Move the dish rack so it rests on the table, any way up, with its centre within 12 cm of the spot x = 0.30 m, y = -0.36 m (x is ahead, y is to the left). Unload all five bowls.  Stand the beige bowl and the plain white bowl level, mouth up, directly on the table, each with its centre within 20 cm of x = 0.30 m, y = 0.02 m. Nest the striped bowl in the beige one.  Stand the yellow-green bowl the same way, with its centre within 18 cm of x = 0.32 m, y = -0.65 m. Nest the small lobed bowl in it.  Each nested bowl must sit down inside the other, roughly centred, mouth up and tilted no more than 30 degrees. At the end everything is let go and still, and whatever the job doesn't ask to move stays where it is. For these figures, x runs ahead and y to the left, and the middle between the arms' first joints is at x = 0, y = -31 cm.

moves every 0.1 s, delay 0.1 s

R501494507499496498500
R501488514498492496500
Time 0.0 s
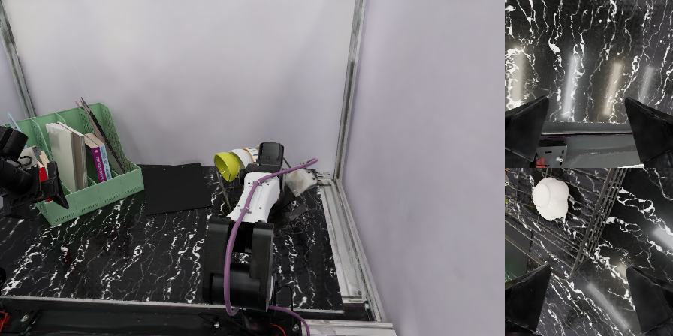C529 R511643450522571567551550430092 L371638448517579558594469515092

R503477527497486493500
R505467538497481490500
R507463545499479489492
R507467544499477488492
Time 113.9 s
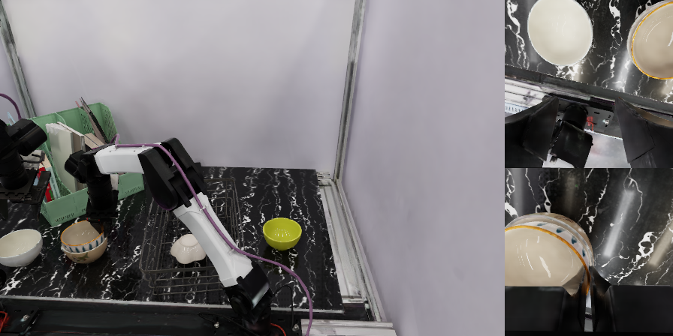C529 R398665455483594531597512519005 L359636438484593533598513514070

R499506502
R499506501
R500505500
R500504500
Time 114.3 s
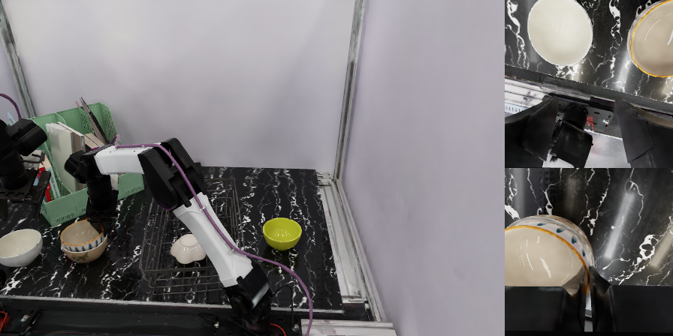C529 R397665456482593532597512519005 L359637438483593533598513514070

R500503499
hold
hold
hold
hold
hold
hold
R500501499
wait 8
R500501499499500499514
hold
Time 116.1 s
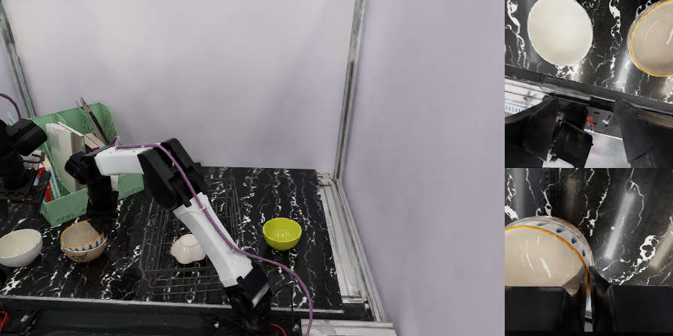C529 R397666456482593532597512519005 L359637438483593533598513514070

hold
R502501501500500498491
R503501500500500498489
R503502500500500498492
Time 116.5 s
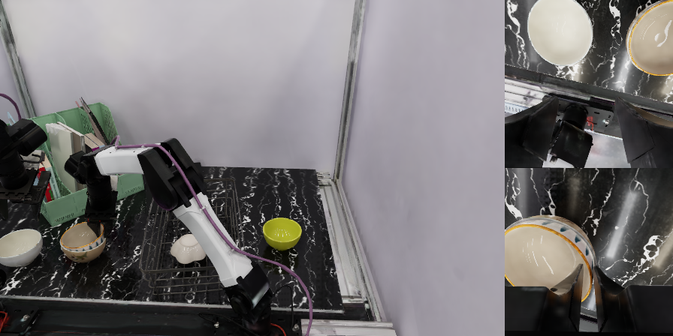C529 R396665456480593531597514519010 L359637438483593533598513514070

R505504500
R504503500
R504503500
R504503500500500498505
R504503500500500498505
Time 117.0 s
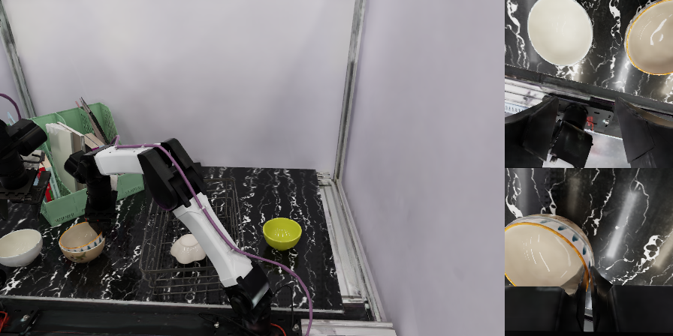C529 R396665456480593531597514519006 L359637438483593533598513514070

R504503500
R503502500
R503502500
R503502499
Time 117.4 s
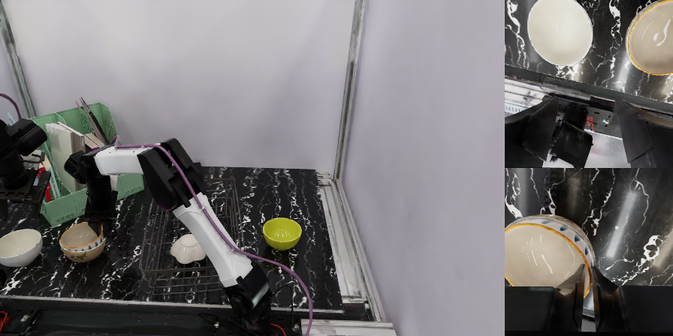C529 R396665456481593530597514519010 L359637438483593533598513514070

R503494500500500499505
R503486501500500499505
R506472504
R507456508499500502500
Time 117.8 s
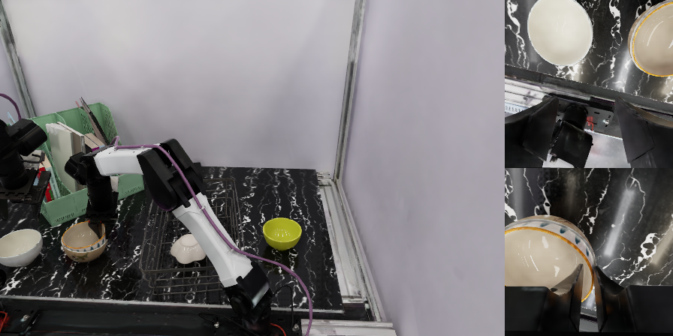C529 R398666455484594529598511518015 L359637438483593533598513514070

R506455509500500504500
R512458520498501508500
R519466527494502511500
R524465534492502513500
